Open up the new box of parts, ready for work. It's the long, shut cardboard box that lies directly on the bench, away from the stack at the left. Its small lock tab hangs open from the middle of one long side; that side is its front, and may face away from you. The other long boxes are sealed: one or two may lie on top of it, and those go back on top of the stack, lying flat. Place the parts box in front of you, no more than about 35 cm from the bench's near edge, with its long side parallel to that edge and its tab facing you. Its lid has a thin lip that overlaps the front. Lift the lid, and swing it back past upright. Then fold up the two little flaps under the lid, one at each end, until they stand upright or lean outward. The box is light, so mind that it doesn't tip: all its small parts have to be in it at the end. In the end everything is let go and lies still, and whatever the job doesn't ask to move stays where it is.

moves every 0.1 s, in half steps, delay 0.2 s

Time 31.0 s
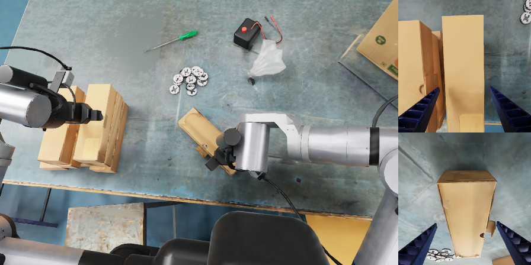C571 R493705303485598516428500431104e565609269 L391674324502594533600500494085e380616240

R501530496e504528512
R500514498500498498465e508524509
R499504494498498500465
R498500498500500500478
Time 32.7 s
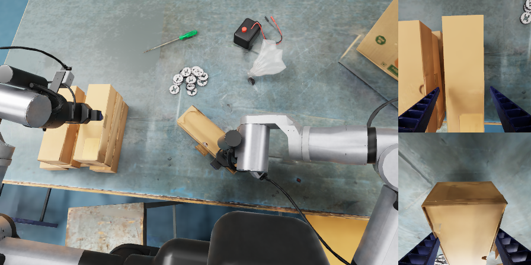C571 R495707302485598514431500428079e568614270 L391674324502594533600500494085e380616240

R590500542500464500490
R595500545500460502490
R599500549498460502490
R599500549498460500490
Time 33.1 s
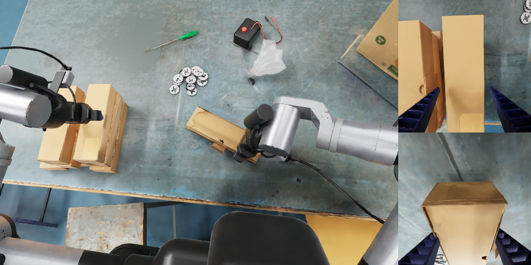C571 R510707309482598510453501412079e580618267 L391674324502594533600500494085e380616240

R591506546500464500490
R584514543500468502490
R549524524498484502490
R516530510
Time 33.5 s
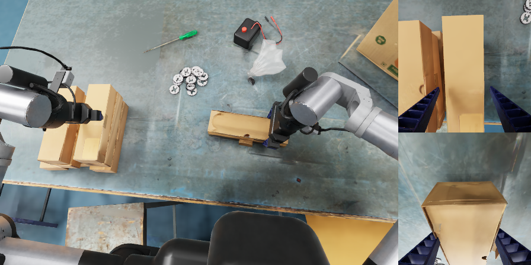C571 R530708318480598504483500402079e588625265 L391674324502594533600500494085e380616240

R496522499
R498516500
R498508500500500500526
R500504500500500498526
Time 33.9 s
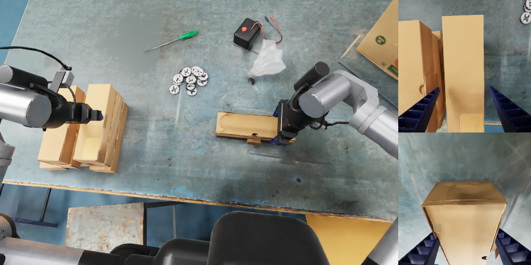C571 R534712320479598503486499401079e588628265 L391674324502594533600500494085e380616240

R500502500500500498518
hold
hold
hold
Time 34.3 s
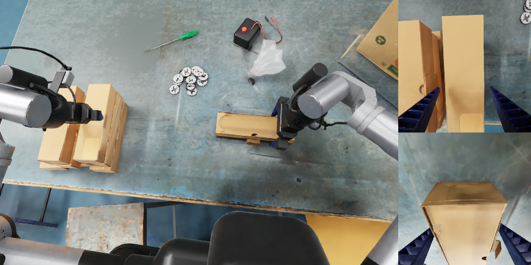C571 R534713320479598502486500401103e588629266 L391674324502594533600500494085e380616240

R498496500508500497500 L507500505502500500500
R498492498513500496500 L513500508
R495484497523500492500 L531500517506500501500
R495482495531500489500 L547498525510500500500
R490480491534498486500 L565498528512502500475
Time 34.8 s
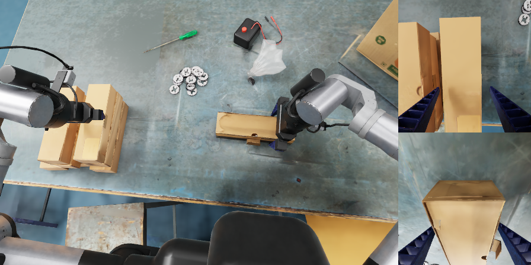C571 R534712321482598510485507401103e590626264 L394674325502594535600500494085e380615241

R490482489532498487500 L574500530514502500475
R488482488533498489500 L581500527514504500486
R488484488533498489500 L583500523514504500500
R485486484533498491500 L584500517514502500500
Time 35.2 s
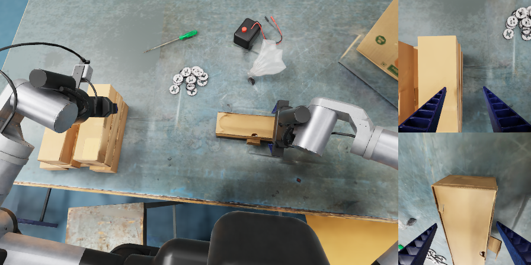C571 R533708321492594534485533407103e592619260 L407674332502590543600500494062e382614243

R487488484533500491500 L585502512514502500500
R489490484533502489500 L586508506512504500500
R487490484533502489500 L585512502512504500500
R487494482531500489500 L583520497512502500500
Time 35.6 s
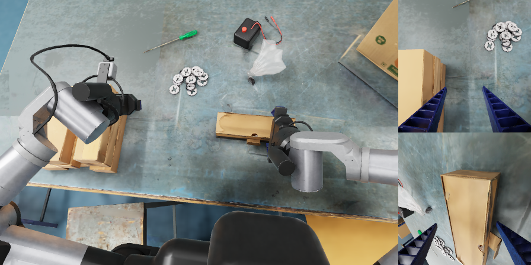C571 R531704320500582558487557419103e592618260 L424674335503585553600500494061e384612248

R491498481531502491500 L581528489510502500500
R491498483531502491500 L578536483508504501500
R491500481531502491500 L576540480508504501500
R494500487527504492500e457558533 L572542472508502501500
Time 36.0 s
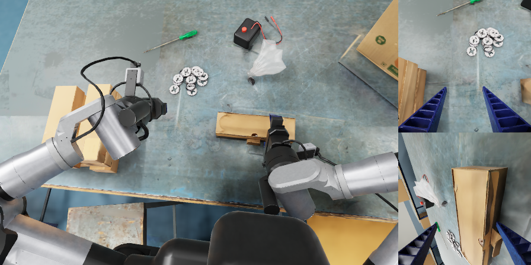C571 R529701318507564577490577437103e585622266 L441678335504580561600500494061e389610254

R496502490521502493500e463556524 L572542468508502501500
R499500504512502496500 L569542464506504501500
R504500513 L569540460506504501500
R504484512 L566534457506502501500
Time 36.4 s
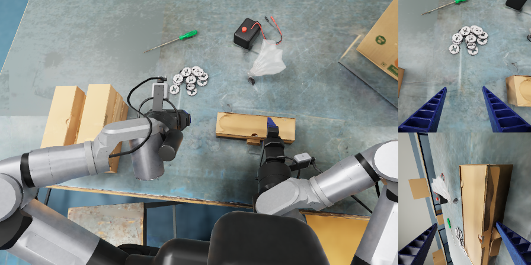C571 R528700317511547587493588453103e577631272 L456685330505575566600500493061e397608262

R501468506 L567528453506502501500
R497460505 L567520453506502501500
R497460507 L569516452504502501500
R499462508 L564512467e573512539
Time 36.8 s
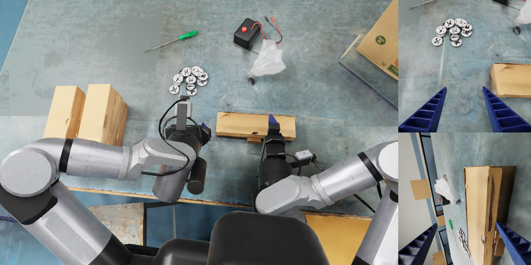C571 R529696319513547587494588453103e577629271 L470691321505571570600500493061e410607272

R500464512 L558512480e564516532
R498464514 L545510493
R499464516 L536508496
R501466520 L522504500
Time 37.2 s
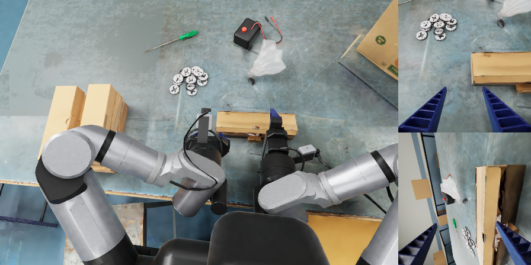C571 R529688321512547587494588453103e580623269 L484694315505570571600501491061e426609280

R502468522 L514504500
R500480514 L506502501
R499490506
hold
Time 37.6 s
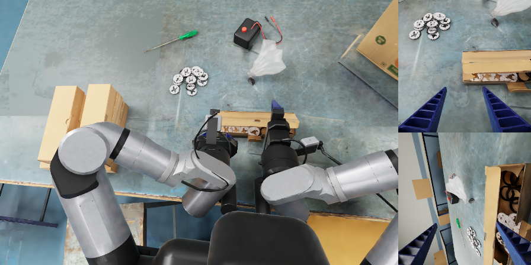C571 R529683324512547587494588453103e582619267 L487694315505570571600501492061e430609281

hold
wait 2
L502508512502500500495
L504516522502500500495
L504528534500500500490
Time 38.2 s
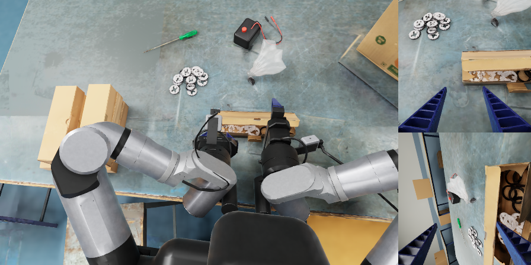C571 R529682325512547587493588453103e582618266 L488694315505570571600501492060e431610282

L507534541500500500492
L505536542498500500490
L504534540498500500493e496538515
L500532538500498500491e494540513
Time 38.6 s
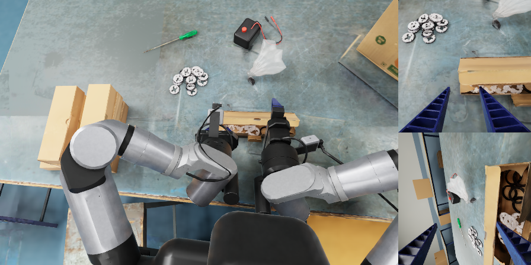C571 R529682325512547587493588453103e582618266 L489700322506570572600500492048e431614284

L501532532500500500494
Re497488496 L502522522500500500495
Re497488496 L500514514
L501506506500500500463
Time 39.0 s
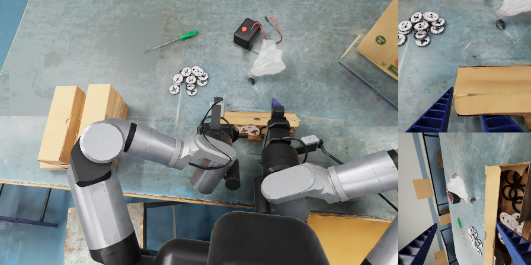C571 R529682325512547587493588453103e582618266 L490706330505570571600501492038e431620286

L500502502500502500463
L500502500500502500479e490514502
L498502500500500500492e490516504
R501504506498494500500 L498502500500500500492
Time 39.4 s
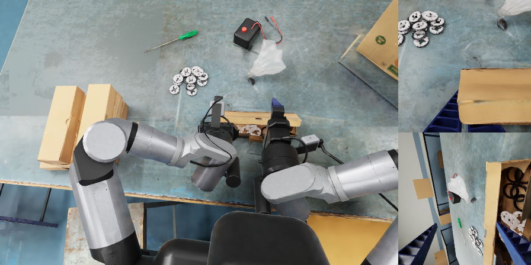C571 R529682325512547588494588454103e582617266 L490707331506570572600500492009e431621286

R500504512498486500500 L498500500500500500492
R507488529496492501500
R507480541490498502500
R503468554490500502500
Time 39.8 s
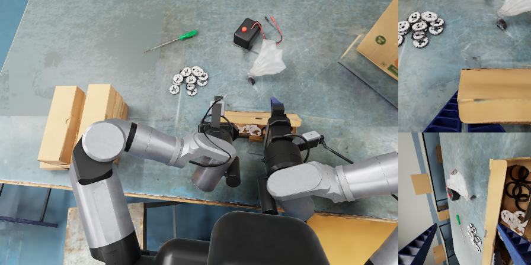C571 R529683327507549587496587451103e585616264 L490707331506570572600500491009e430623286

R505472558488502502500
R505482558488502502500 Le492516503
R506488560488502504500 Le492516503
R505502558488502502500
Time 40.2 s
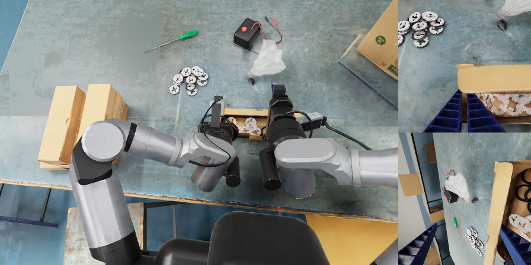C571 R530680337506557582496582443103e587613261 L490707331506570572600500492009e430623286

R503508558490500502500
R504516548490500502500
R508522539488502502500
R507514495492502501500
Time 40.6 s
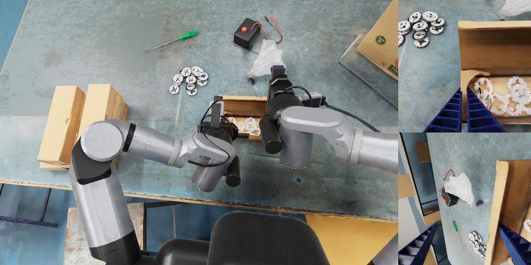C571 R530680348506564577495577436103e585613262 L490707331506569572600500492009e429625287

R511504456494502501500
R519506432493486485495
R527508431494472473495 Le494514503
R537518441495460458488e539496467 Le494514503
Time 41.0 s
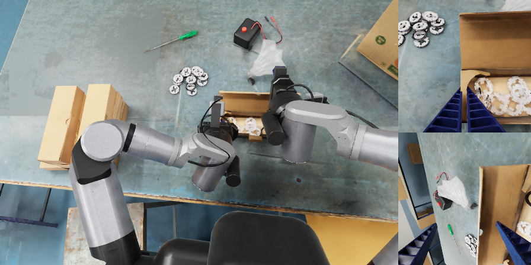C571 R532683345506569572497573431103e586613261 L490707331506570572600500492009e429625287

R541522453496452450490e536498470
R544526456494452450486
R544524456496452450490
R534524462496450450486
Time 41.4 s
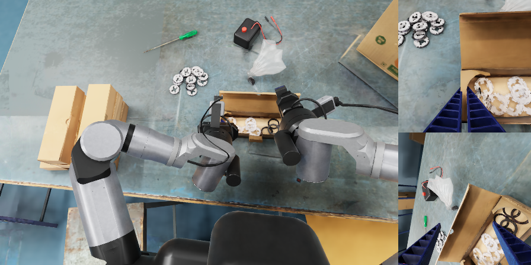C571 R540687333506570571540564434089e593611255 L490707331506570572600500492009e429626287

R523528468494450450490
R518526475496450448486
R516528475498450448490
R512528476496454452487
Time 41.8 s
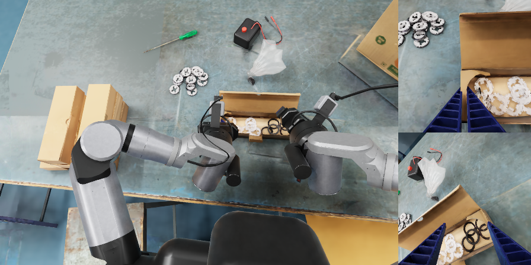C571 R547692327506570571581538456071e596610251 L490707331506570572600500492009e428627287

R512528476495456454491
R510518484497468468493 Le496512501
R506512489499482480500 Le494512501
R501504496500492490500
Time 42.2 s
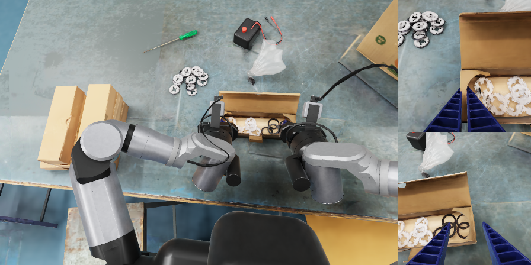C571 R550697322506570571599507486056e595609251 L490707331506570572600500492009e428627287

hold
Re506506499
Re506506499
hold
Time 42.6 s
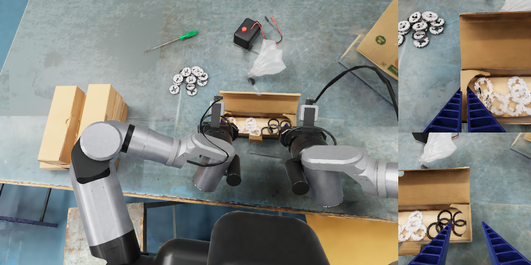C571 R550699321506570571600500491054e595609252 L490707331506570572600500492009e428628287

hold
hold
hold
hold
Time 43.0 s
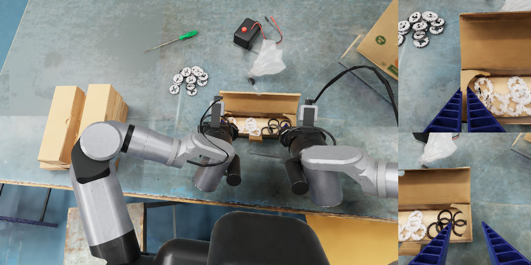C571 R550699321506570572600500491054e595610252 L490707331506570572600500492009e428628287

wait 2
R501512504
R502524510
R501538518
R502548522
R507540529
R510528535
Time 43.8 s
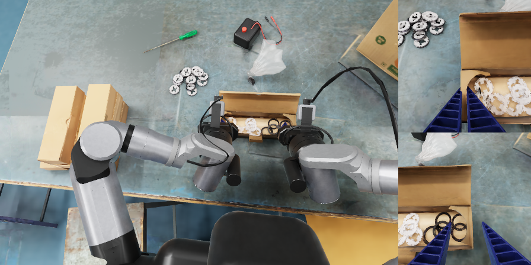C571 R550703324506569572600500492054e594612255 L490707331506570572600500492009e428628287

R507502533
R506486523
R503470516
R504460513
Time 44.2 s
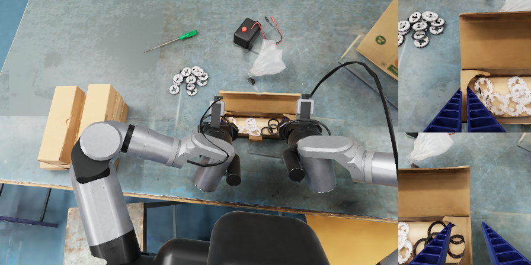C571 R551707330506570571600500491054e593615257 L490707331506570572600500492009e428628287

R512458512
R518460511
R527472506
R535482500 Le496512501
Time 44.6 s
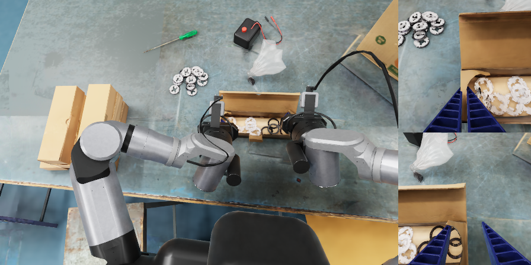C571 R553700332506570571600499491054e594611254 L490707331506569572600500492009e428628287

R508504489500500500490 Le496512501
R479520481500500500490
R470530477498498500486
R472530476498498500491e495520519
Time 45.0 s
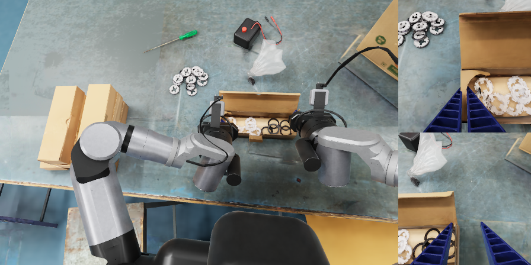C571 R557698331507569572600500491047e597610251 L490707331506570572600500492009e427629287

R479532481500500500490
R483534484500500502494
R492526489498500500495
R495518493
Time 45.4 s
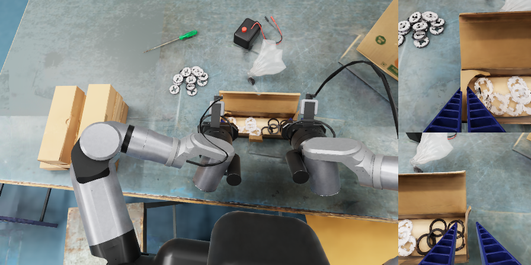C571 R552704327506569572600500491033e595614255 L490707331506570572600500492009e427629287

R497510496500500500471
R500504498500500500471
R500502498500500500485 L500500500500500500540
R496502499 L502500500500500500540
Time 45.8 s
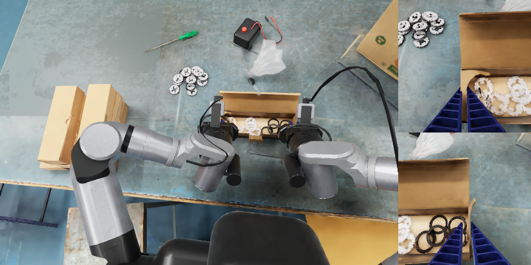C571 R552707326507569572600500491009e595616256 L490707331506569572600500492009e427630287

R496502499 L502500500500500500535
R498502498 L502500500500500500515
L500502512
L498504523
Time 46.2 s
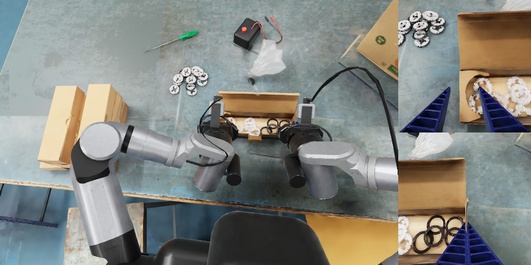C571 R552707326507569572600499491003e595616256 L490707331506570571600500492050e427630287

L494496527
L494484527
L495468521
L498456514
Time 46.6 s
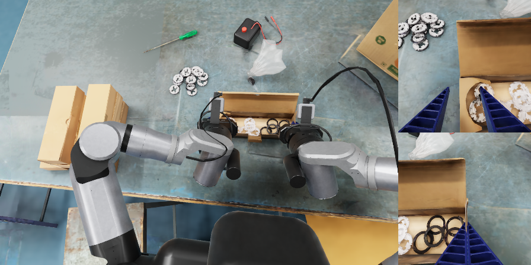C571 R551707326506569572600500492003e595616256 L489708334506570571600501491052e426629287

L490456514
L482460513e472486490
R500502500500500500532 L471472509e464492488
R500502500500500500533 L464482506
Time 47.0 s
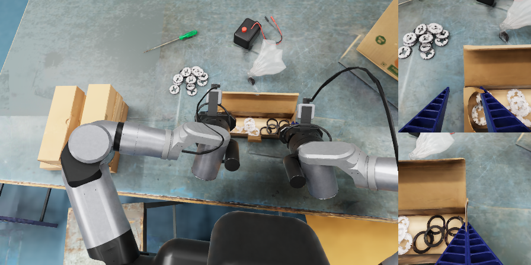C571 R551707326506569572600500492003e595616256 L488700337505570571600501492052e423626286

R502500502500500500523 L464496502
R500498502500500500505 L468504501
R506482509500500500506 L482506501
R511468516500500500506 L494502501
